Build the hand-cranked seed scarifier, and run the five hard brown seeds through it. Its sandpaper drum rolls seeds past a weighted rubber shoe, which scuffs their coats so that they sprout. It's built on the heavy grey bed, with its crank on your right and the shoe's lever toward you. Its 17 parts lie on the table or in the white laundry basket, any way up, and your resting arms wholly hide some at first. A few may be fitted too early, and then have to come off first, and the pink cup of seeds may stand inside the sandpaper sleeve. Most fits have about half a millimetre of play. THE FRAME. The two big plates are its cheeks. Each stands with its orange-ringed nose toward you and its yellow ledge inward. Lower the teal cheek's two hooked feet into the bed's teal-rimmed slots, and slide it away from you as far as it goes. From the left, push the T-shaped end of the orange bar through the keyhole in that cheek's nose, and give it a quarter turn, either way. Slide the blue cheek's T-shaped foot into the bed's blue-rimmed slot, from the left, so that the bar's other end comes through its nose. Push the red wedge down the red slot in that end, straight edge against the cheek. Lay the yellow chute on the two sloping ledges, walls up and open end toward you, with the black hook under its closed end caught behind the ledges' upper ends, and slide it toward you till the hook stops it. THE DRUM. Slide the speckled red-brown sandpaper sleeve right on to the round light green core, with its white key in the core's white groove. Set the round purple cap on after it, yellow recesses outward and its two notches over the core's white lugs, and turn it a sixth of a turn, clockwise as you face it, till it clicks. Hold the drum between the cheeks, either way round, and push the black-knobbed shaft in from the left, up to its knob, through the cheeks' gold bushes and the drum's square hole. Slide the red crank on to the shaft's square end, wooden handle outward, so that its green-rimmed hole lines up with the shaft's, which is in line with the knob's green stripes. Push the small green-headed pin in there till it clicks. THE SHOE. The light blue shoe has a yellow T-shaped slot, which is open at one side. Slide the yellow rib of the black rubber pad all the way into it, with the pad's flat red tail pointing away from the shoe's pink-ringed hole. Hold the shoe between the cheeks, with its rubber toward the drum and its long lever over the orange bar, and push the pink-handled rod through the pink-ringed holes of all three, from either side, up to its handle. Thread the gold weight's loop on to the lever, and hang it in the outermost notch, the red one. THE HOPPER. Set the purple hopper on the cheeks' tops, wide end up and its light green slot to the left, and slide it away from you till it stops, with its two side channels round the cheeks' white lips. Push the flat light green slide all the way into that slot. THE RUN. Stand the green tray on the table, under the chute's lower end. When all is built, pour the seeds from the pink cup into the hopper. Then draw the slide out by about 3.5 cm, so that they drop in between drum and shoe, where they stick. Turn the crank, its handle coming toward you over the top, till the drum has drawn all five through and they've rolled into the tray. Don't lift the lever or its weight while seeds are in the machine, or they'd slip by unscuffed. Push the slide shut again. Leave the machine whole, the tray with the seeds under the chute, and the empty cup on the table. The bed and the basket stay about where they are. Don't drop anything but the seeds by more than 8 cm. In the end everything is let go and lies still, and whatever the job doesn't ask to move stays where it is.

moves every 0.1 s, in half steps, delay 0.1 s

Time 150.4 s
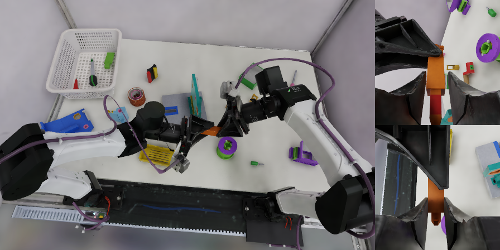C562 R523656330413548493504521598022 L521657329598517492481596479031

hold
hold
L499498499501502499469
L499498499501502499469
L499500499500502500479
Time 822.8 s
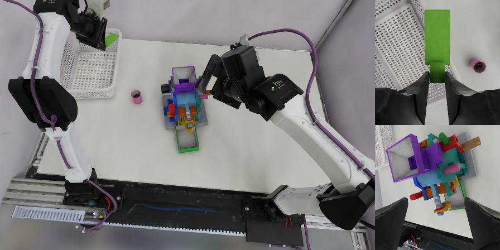C562 R519640355471566569587549490085 L428650407524580555589504455022

L574510413493564493490
L574512413494564491490
L574512410496564490490
L577512407497564489490
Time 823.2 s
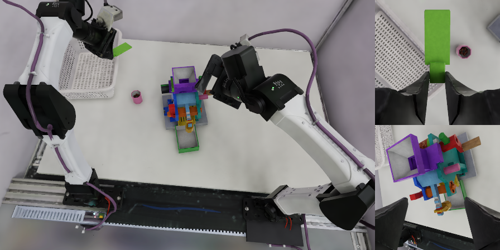C562 R519640355471566569587549490085 L436651396538581544573503432022

L576510406497564486490
L574510405499562484490
L573512400500562480490
L573514397500562480490
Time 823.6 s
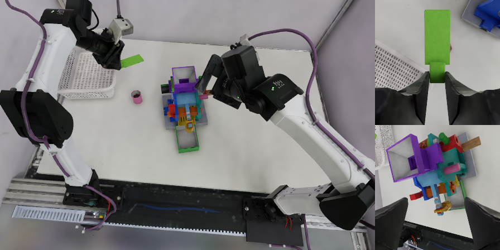C562 R519640355471566569587549490085 L445652385551579533552502415022

L570510397500560477490
L567508403502556476490
L552508424499542479490
L547508431497536480490
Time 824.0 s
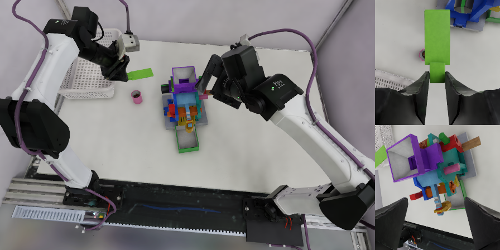C562 R519640355471566569587549490085 L452653374562575522529503404022

L546506438496532482490
L542508440494526483490
L543506447493520484490
L541504457492516486490
